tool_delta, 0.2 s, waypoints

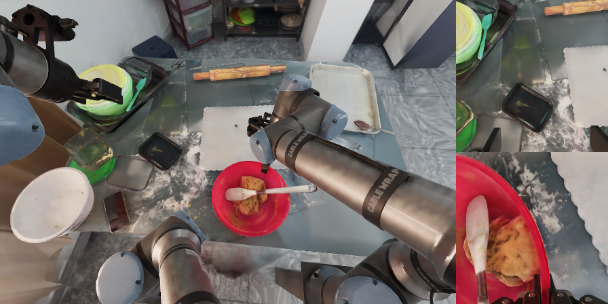R 100 660 280, -19 90 -39, 40 44 80, 9. L -309 342 328, 3 89 46, 100 0 -7, 87. Camera 773, -4 88 47, 100 5 0

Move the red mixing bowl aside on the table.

R427577466497507510492
